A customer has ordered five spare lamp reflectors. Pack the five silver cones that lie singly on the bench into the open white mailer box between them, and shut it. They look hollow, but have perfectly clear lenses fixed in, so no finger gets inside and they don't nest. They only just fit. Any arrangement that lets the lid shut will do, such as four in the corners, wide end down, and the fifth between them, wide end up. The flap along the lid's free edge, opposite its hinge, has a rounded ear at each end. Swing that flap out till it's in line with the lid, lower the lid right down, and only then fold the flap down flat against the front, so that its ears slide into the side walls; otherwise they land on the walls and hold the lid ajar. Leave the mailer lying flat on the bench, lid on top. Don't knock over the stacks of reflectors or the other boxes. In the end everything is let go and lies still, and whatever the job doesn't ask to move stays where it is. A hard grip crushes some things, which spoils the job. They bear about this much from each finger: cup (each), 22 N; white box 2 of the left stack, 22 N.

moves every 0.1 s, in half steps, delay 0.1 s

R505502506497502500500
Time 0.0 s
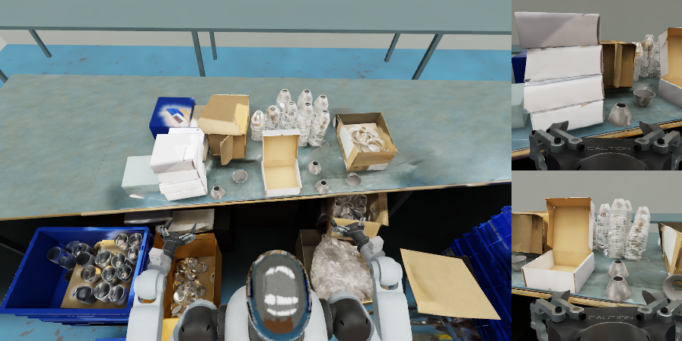C555 R585769383468527591594501533101e608774231 L422771376523527594597498477101e409766218

R509504514494504499500
R520508530487508497500e556478537
R527514542482510497500e577470556
R531518550478512495500
R533518553478514495500
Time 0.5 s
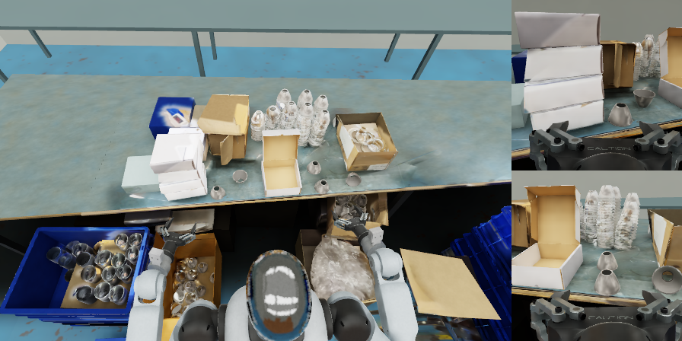C555 R589772390475538589597503526101e618769240 L422771376523527594597498477101e409766218

R534514555478512495500e607400580
R536522553475512495500e598390585
R540524552476514493500
R537520552476514493500
R539518554478514495495e553380596
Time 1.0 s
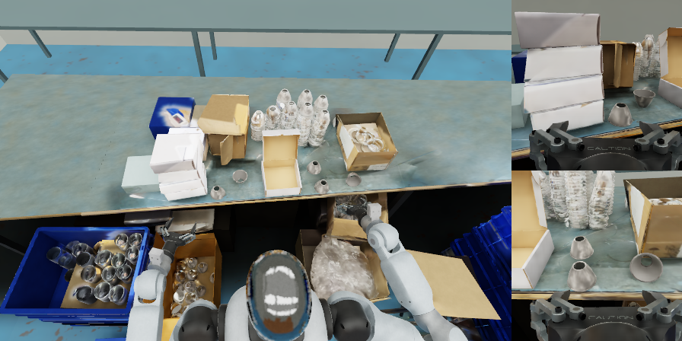C555 R598776404487557581599504512101e639747262 L422771376523527594597498477101e409766218

R543516555479514494495e546344600
R546522553475514492500
R546520553475516492500
R552516551478516492500
R544520541479512494500
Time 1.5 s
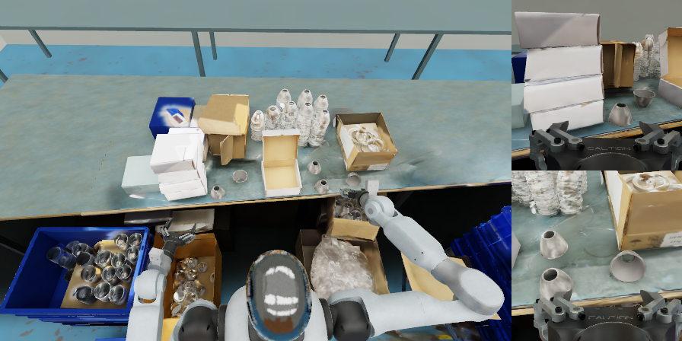C555 R606779418499573569600503499097e646705289 L422771376523527594597498477101e409766218

R534516535485510494500e462422573
R525508531489508496500e464442558
R522510523489506496500
R521510519492506496500
R514504517493504498500
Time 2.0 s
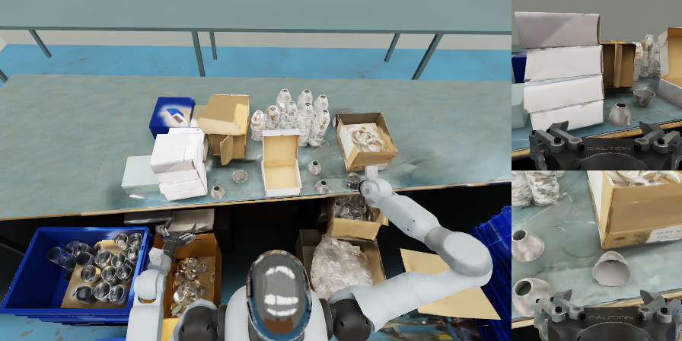C555 R612783426506581559600499491097e637686306 L422771376523527594597498477101e409766218

R511504514494504499500
R509500514e479476522
R508504509496502498500e478474523
R513504510495502497500
R512504511494504499500
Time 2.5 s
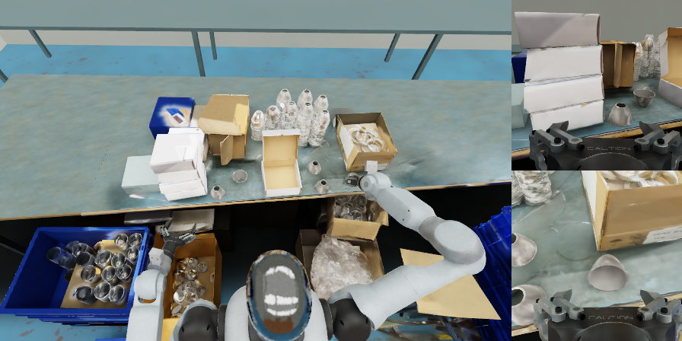C555 R614783429508583555599497489097e632682312 L422771376523527594597498477101e409766218

R506502508
R502498506e491490508
Re494492505
hold
hold
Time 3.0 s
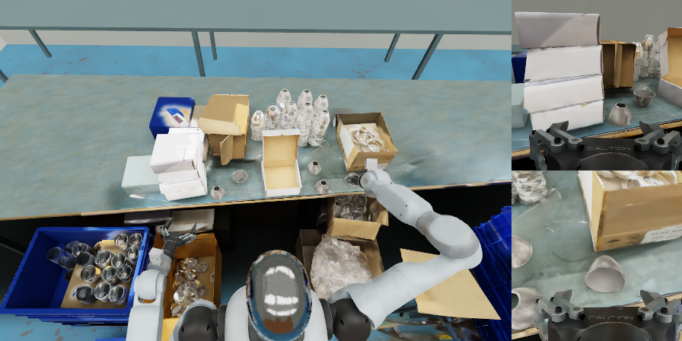C555 R615784430509584553599497488097e630680315 L422771376523527594597498477101e409766219

hold
R502508506 L508500504499502498500
R503520513 L515500506497502497500
R504538520499500498495 L530498514495506494500
R506548529500500497495 L544498519494508489500e449474529
R504546527499500498493 L549496522493510488500e437462534
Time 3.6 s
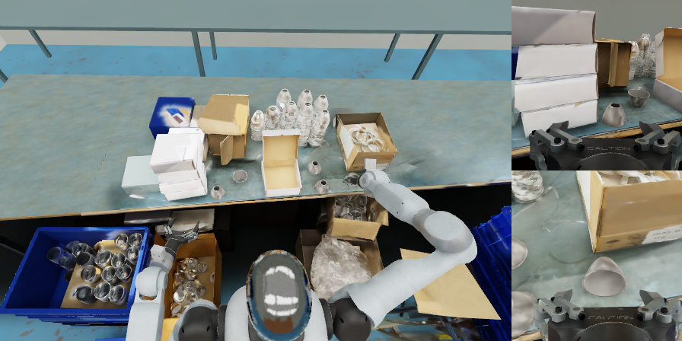C555 R616789434510584553599497487094e628681319 L426771378526528592597494475101e406766222

R505540522500500500493 L553502521491512489500
R502524519500500500493 L553500524491510489495
R502518509500500500495e487500519 L553502524490510488495e442466553
R497506505500498500493 L554498525491512486493e435450556
R502504499499500498493 L553504524491512489495
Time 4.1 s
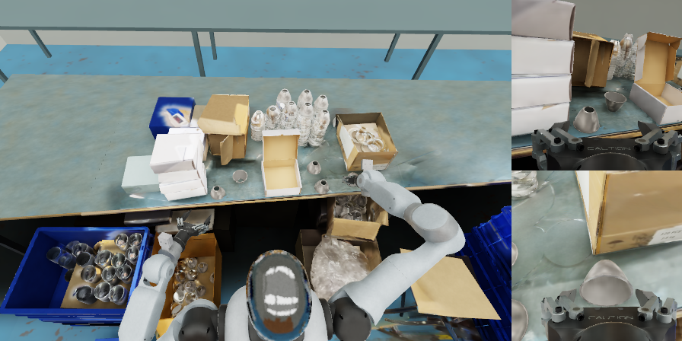C555 R617796438510584553599497487084e625684326 L440769384538531587592480466097e392759234

R500500500500500500493 L552502525491510489495
R500500500500500500493 L553502524490510488500e449452567
R500500500500500500493 L553502524490510488500e446436570
R500500500500500500493 L552504525490510490500
R500500500500500500493 L552504525491510489500
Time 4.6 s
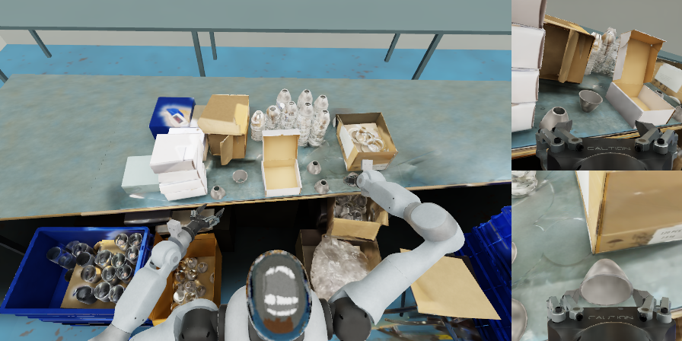C555 R617796438510584553599496487075e625684327 L455769391550533580585466460091e379749250

R500500500500500500495 L550504523491510489500
R500500500500500500506 L550504523490510488495e486490565
L552502525490510488495e501522561
R500490500 L549506525490510488493
R497478500 L552502525491510486495
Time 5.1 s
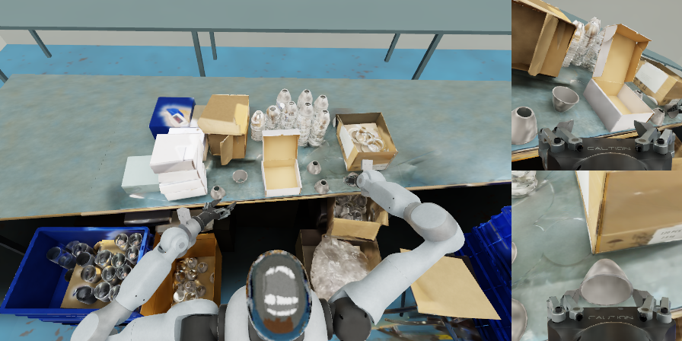C555 R617796438510584553599496487075e625683326 L469768397561533572577454455087e376747268

R483464498505492503500 L553500527491510486495
R471460496508484506500 L553500527490510488500e517530561
R451468491512476508500e522492461 L553500527490510488500e512514562
R434474489516470510500 L550502526490508488500
R428480484517468512500 L553504527490510485500
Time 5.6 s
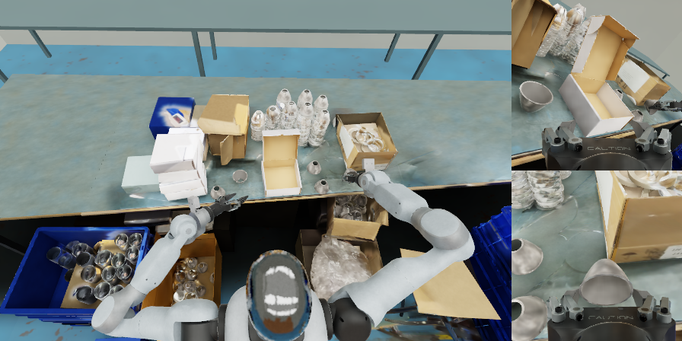C555 R610787438499580560600501501075e628682320 L483768403572530563566442453082e381759282

R429480486517468512500 L553500527491510486500e518514557
R429480486517468512500 L551500528490510488500e514500558
R430480487519468513500 L552502525490510488500
R432480486519468513500 L553504527490510488500
R432482486519468510500 L553502527491510486500e523502556
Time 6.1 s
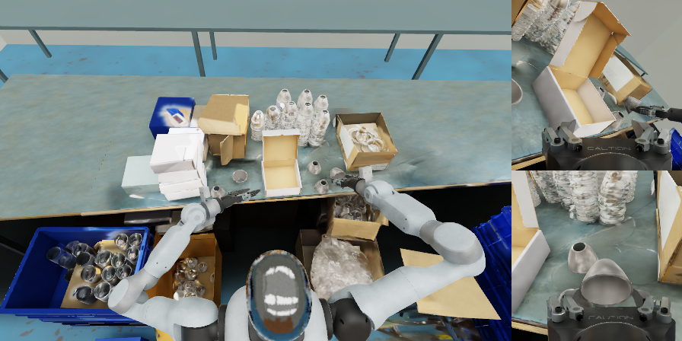C555 R592782434471567569595508532075e634686311 L497767410581526553554430452082e388764297

R430480487519468510500 L551498528491510486500e517490556
R430484485517468512500e513530497 L550506526490510488500
R433482488517468512500e510530502 L554502525490510488500
R436480491517468512500 L553502527490508488500e529494554
R434480492519468510500 L551498528490508488500e524484555
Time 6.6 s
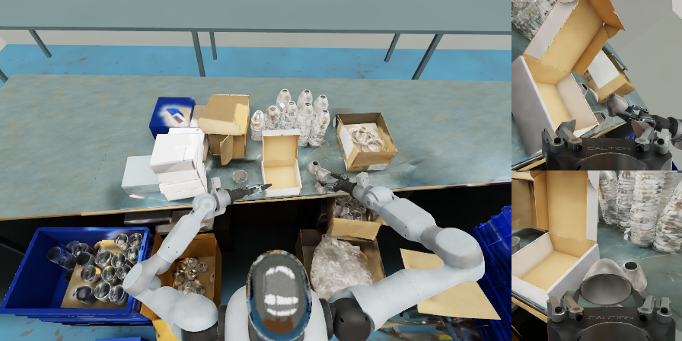C555 R575777430444551566580509560075e637691311 L511766416588519543540421454082e395766311

R434482492519468510500 L550506526490510488500
R436484491518468509500 L552504525490510488500
R445486493515472509500 L543504524491508489500e527486545
R461490496511480507500 L528500518494506492500e509472536
R469492497509486505500 L518508516495504497500
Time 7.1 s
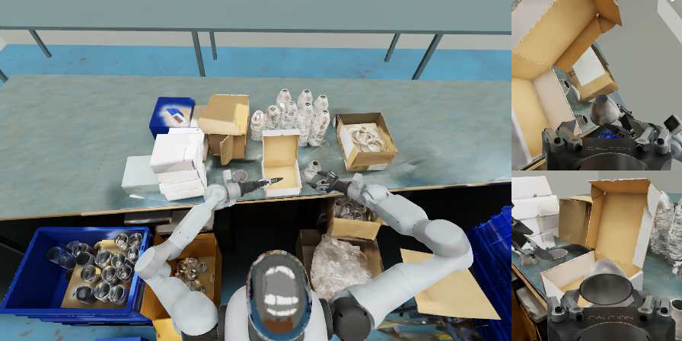C555 R560772428424535554559504580075e634694318 L523765421593512534527414457082e402763323

R471492496509486505500 L520506512496504495500
R472494497507486505500 L520502509496504495500e505476525
R479496499505490503500 L515502509e496466524
R482494500504492502500 L509504508499500498500
R486496499504494502500 L505506503
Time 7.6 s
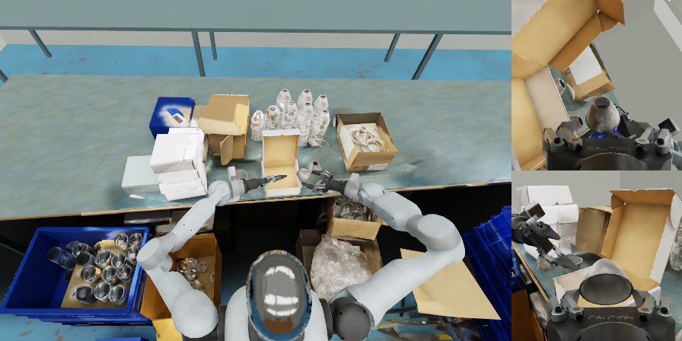C555 R554771427417529547550501587075e632697323 L528765424594510531523412459082e404758329

R487494500504494502500 L508502504499502498500e499476514
R486496499504494502500 L511500504497502497500e498468520
R484494500504494502500e499514506 L506504508
R486496499503494503500e503516503 L504508505497502500500
R494496499 L504500502
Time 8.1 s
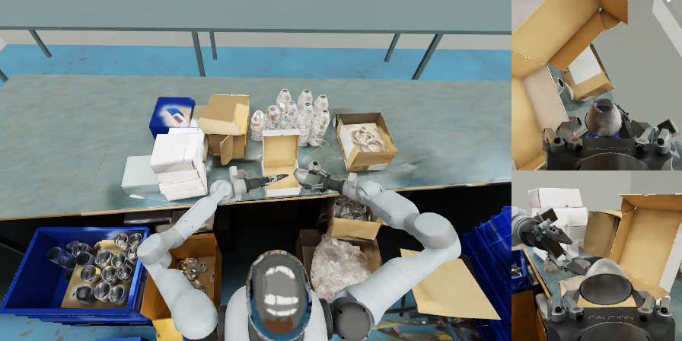C555 R550770426414526544545499589075e631698325 L530766425595508530521411460082e404754331

Le498486507
Le497486505
hold
hold
hold
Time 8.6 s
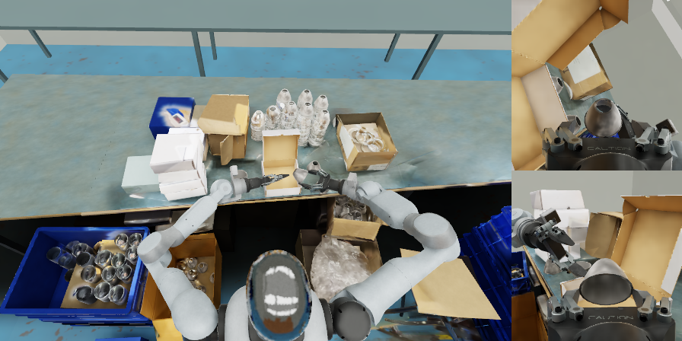C555 R550770426413525543544499590075e631699325 L530766425595508529520410460082e405753332

hold
hold
hold
hold
hold
